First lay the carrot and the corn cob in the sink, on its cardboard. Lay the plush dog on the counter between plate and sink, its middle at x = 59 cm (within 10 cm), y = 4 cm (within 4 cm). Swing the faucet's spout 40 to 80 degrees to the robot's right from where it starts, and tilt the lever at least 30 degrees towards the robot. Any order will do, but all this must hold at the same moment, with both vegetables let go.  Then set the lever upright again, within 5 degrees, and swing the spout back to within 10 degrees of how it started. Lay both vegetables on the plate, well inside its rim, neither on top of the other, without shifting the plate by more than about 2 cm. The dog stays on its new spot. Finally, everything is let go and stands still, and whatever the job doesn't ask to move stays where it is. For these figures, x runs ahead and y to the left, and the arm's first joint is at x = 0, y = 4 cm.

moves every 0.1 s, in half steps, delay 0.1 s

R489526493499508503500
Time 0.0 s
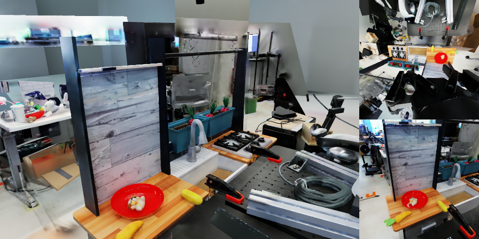C519 R523480427512597521438524425087e612416345

R476554484500516504500
R469570479500520507500
R460584473499524510500
R456588470499526510500
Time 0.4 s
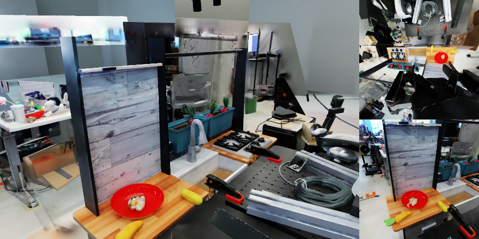C519 R520488425513597519433523429087e611416346

R455590469500530512500
R465568477501522509500
R465568477499524510500
R464570475499526510500
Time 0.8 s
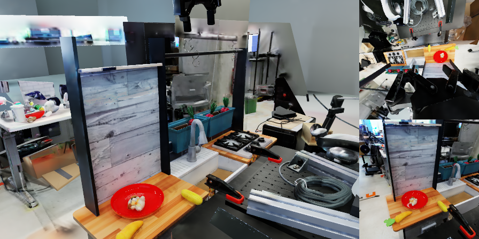C519 R515499422512598518425521437087e608415348

R459580471500528512500
R467566476499522510500
R464570475499522510475
R462572476499526510475
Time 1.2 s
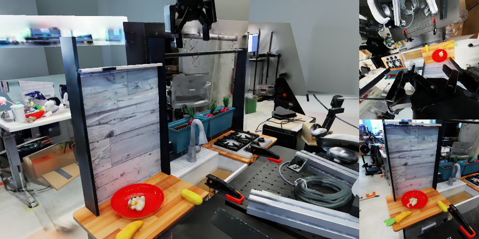C519 R511510418511598516418518446085e604415350

R457580472499528510478
R467564476498522508488
R464568475498524508500
R462572476499526510500
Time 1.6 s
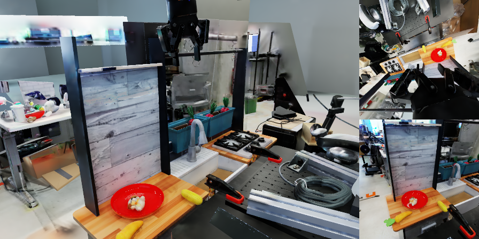C519 R506520415510598515412516455063e600416354

R457580472499530510500
R467566476498522508500
R467568476498522508500
R463572478500524507500
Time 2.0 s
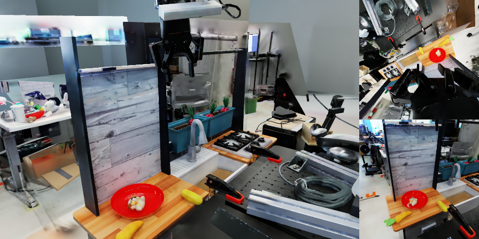C519 R502530412509599512407513466063e594417358

R458580474500528507500
R466566479501522506500
R467570480501522506500
R464572482501524506500
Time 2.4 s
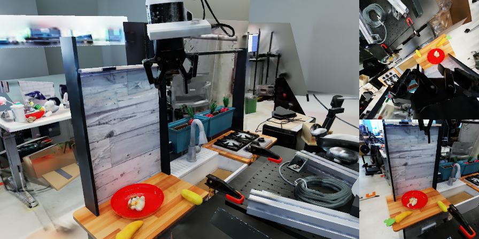C519 R497541408507599509403510477063e589418362

R461580482501526506500
R467566485503520505500
R465570484503520505500
R461572482501524506500
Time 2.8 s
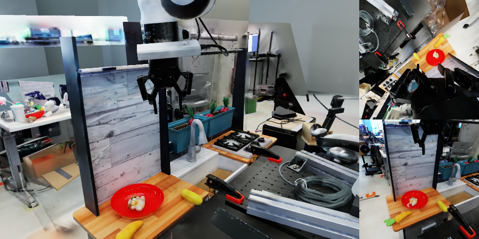C519 R494551405507599508401508487063e582421367

R455580480501526506500
R461562486500520504500
R459568487500520504500
R456572489501524506500
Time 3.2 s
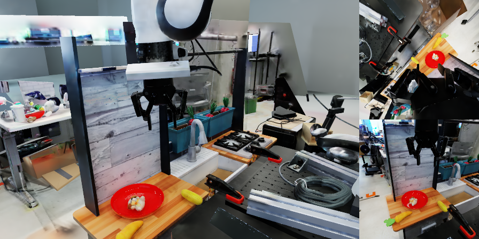C519 R490562401506600506400506498063e576425372

R452582487501526506500
R460566489502520503500
R458570488500522504500
R455574488500524504500
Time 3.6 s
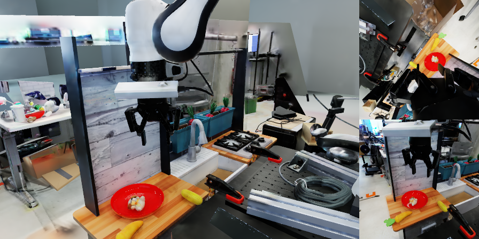C519 R485572398505600504400505509063e568430376

R452582487501528506500
R460566492503522505500
R458572488502522503500
R455574488500524504500
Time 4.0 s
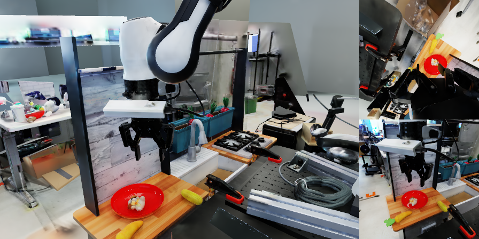C519 R481582395504600503402503520063e561436379

R449582486501526506500
R459566490501520506500
R458572488502522503500
R458576488502524503500
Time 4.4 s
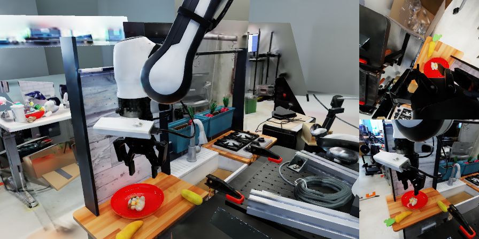C519 R476592391503600501405503531063e553444380

R452584487500526504500
R459570490500520504500
R462576491500520504500
R462578491500520504500
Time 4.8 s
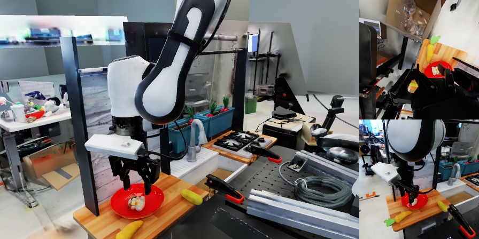C519 R472603389503600500408502540063e547452380

R463580490500520504500
R466572490500518504500
R470566493500514504500
R475556497500512504500
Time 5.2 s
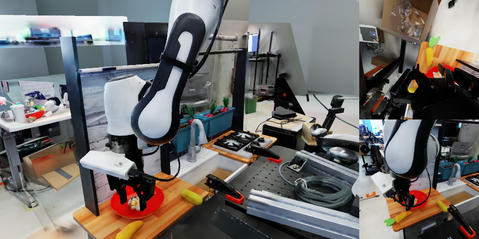C519 R469613387502600500411502546063e542460380

R479546501500510504500
R482538501501508502500
R484530500501506502500
R484526500501506502500
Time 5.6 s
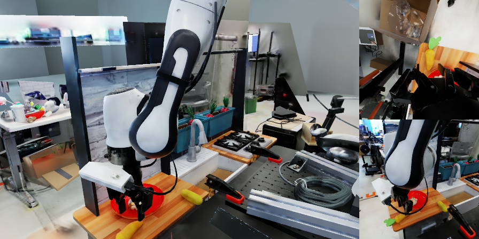C519 R468619387502600500412502548063e539465380

R486524499502506503500
R488524500502506503500
R488524500500506504500
R488518500499506503500
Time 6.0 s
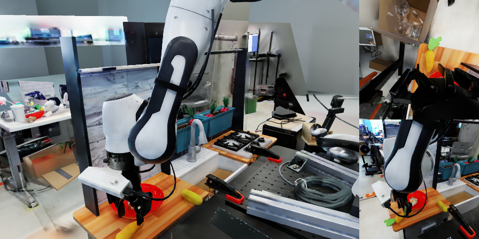C519 R468623387501600500413501549063e538468380

R488512500501506502500
R489506502501506502500
R491504501
R493502500
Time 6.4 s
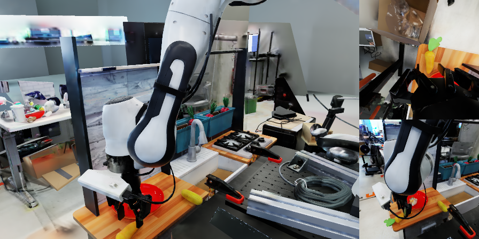C519 R467624387501600499413501549063e537469380

R494502501
R494502501
R496502500
hold
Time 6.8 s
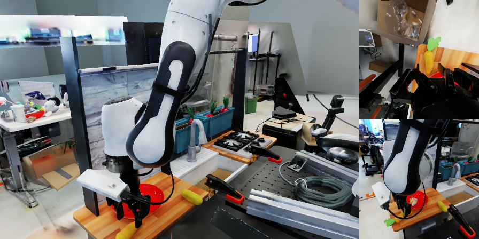C519 R466624387501600500414501551063e537469379

hold
hold
hold
hold
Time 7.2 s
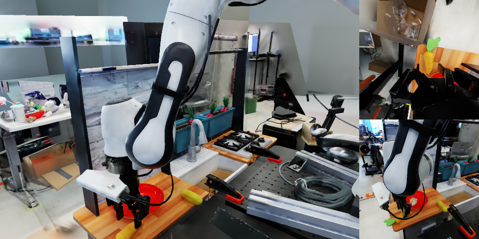C519 R466624387501600500414501551063e536471379

hold
R491522496500496500500
R481546493500494500500
R480558494500494500500
R482562494500492500500
R486554499500494500500
R489542505501494502500
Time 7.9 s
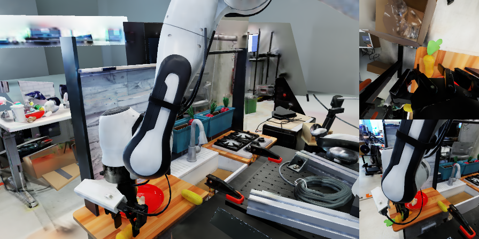C519 R464632385501600500414501551063e534476378

R491528505501494502460
R493518504501494502460
R495510503500494500460
R495504503500494500460
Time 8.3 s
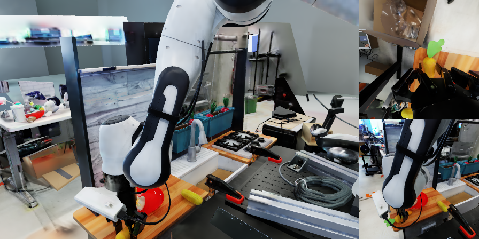C519 R464636385500600500414500551040e533480378

R498502504500494500460
R499500503500494500470
R501500502500494500475
R501500502500494500475
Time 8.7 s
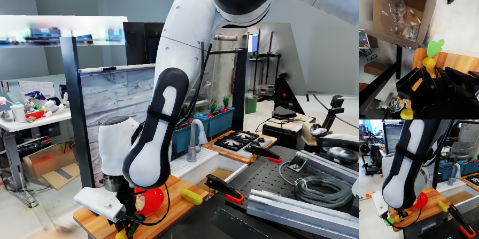C519 R463636386500600500413500550026e533481378

R501486502500496500475
R501470502
R501440502
R503412501
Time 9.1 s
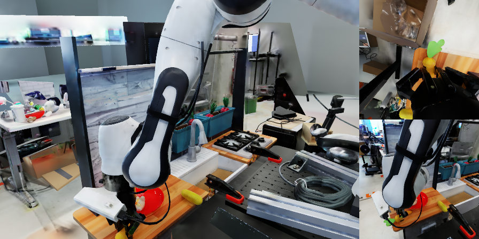C519 R462635386499600500412499548026e533479378

R509420499
R518436496
R527460491498500492490
R530476488498500492490
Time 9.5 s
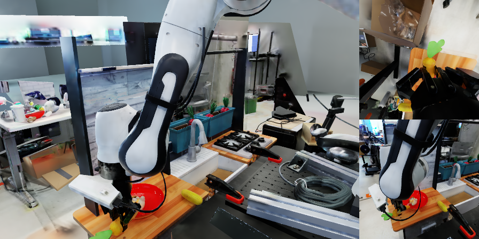C519 R460627387497600501412497548026e534475378

R529482490496500493490
R524482490496500493490
R519482493497502495490
R511482495
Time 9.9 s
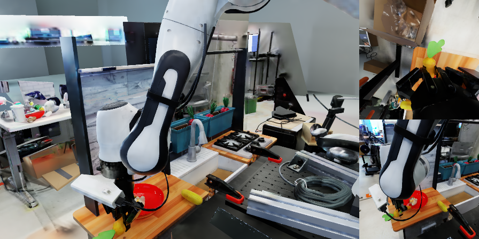C519 R462626386500600501412499548026e535473378

R506488499
R503496501
hold
R498506501
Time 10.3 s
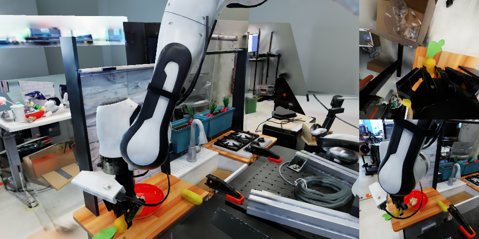C519 R464624386500600500413500549026e536471378

R497506499
R496506500
R495506499
R496506500
R496506500
R496506500
R496506500
R515494521501496502490
R534484540500494504490
R537480545500496504490
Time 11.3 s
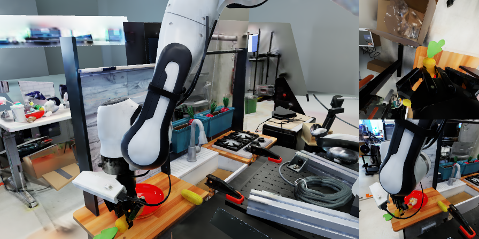C519 R465624387501600500412501548025e537470379

R553476557500494504490
R563472560501492506490
R570470565502492508490
R557472547503492505490
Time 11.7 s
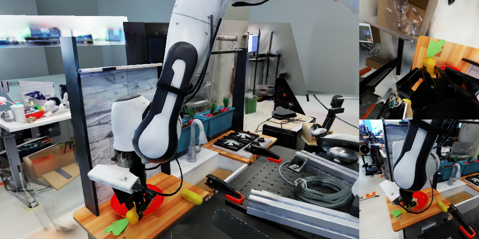C519 R472624396499600499411500546025e539468384

R561472550503492505490
R563472553506490506490
R570472561504488507490
R559476551506490506490
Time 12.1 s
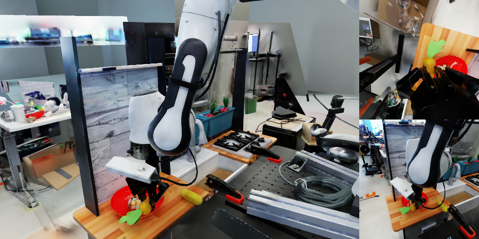C519 R480623404498600499410499543025e543465389

R563476553504490507490
R564474555506490506490
R571474560504488507490
R558476549505490504490
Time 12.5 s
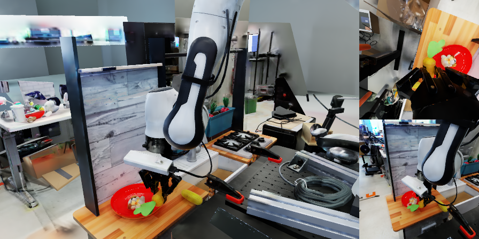C519 R488622412496600499408497540025e548462394

R559476551504490507490
R561474554506490506490
R569474559504488507490
R557476547505490504490
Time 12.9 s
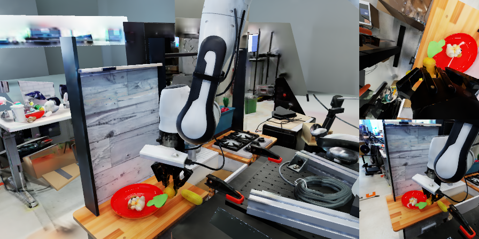C519 R497621420495600500407495536025e552461399

R559476551504490507490
R559476551504490507490
R567476555504488507490
R552476543503490505490
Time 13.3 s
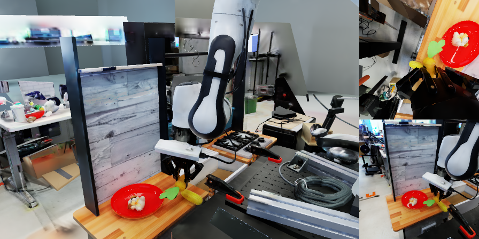C519 R505620429494600500406494533025e558459404

R554476547504490507490
R555474548504490507490
R561474554504488507490
R548476541504490507490
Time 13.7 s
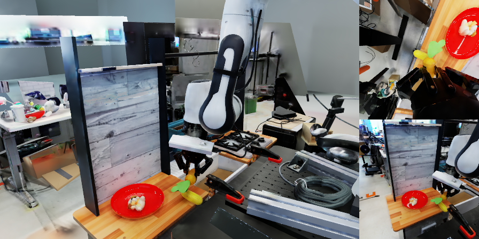C519 R514619437492600501405492529025e564458409

R550476544504492507490
R552476548502490508490
R558476556502490508490
R546476545502492508490
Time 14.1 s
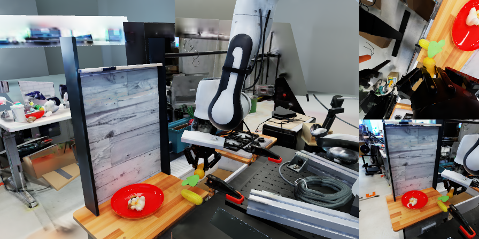C519 R522619445490600501404490526025e571458414

R551478549504492507490
R550478551504490507490
R554478558504490507490
R543478547503492505490
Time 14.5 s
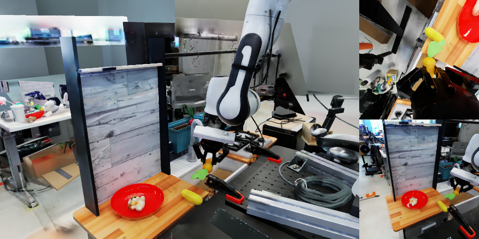C519 R530617454488599502403488523025e580458418

R547482554503492505490
R547484558503490505490
R552486567502488503490
R542490554503490501490
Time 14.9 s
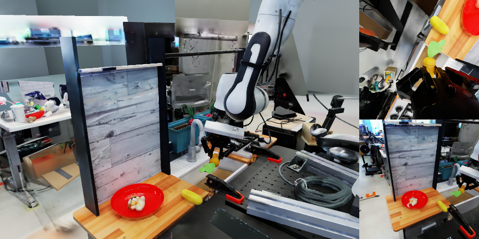C519 R537615462484599502403484520025e589458421

R543498558503490501490
R542504561504490502490
R545510571502488503490
R537510557501490502490
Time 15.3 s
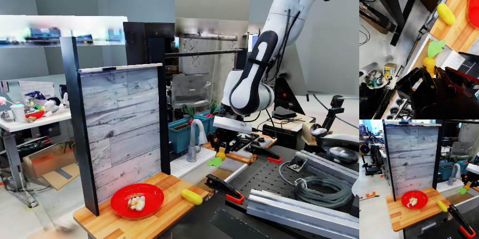C519 R544614471483599503403483516025e597459424

R537518564503490501490
R533526569504486500490
R532532579504484500490
R523528561504488500490
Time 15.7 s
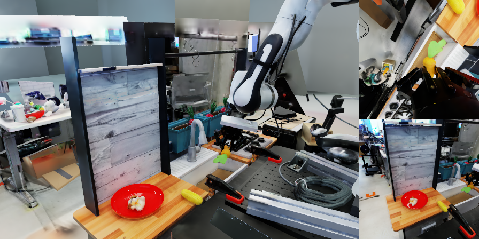C519 R550616481482598504402482511025e604463427

R513544560505486497490
R505562558507484496490
R496576563509482492490
R496564551507486493490
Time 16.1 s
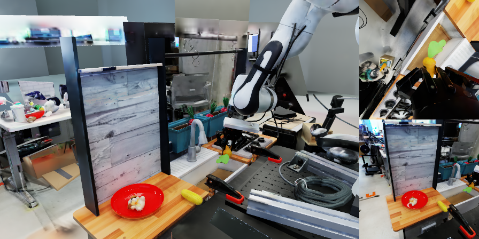C519 R552622489482598505402481505025e606470430

R493576542508486490490
R489586535507486489490
R487596536509486488490
R490580530508488490490
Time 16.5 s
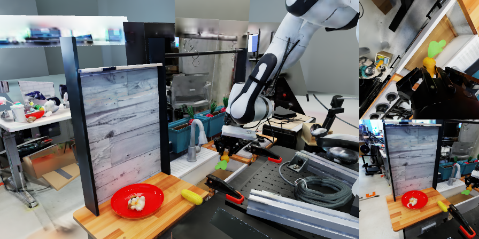C519 R551632493483598506401483500025e603480432

R491584527508490490490
R494584525508490490490
R497582525508490490490
R495572522507492493490
